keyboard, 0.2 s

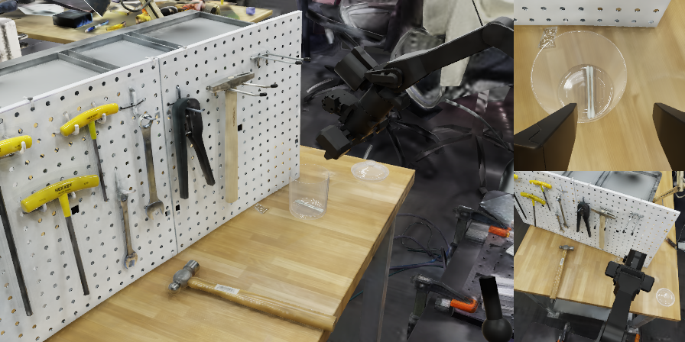R 162 577 1118, -42 84 36, 65 0 76, 45. Camera 731, 0 49 87, 100 0 0

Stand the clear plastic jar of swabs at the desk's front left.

> a7 f13 w12 k1 l1
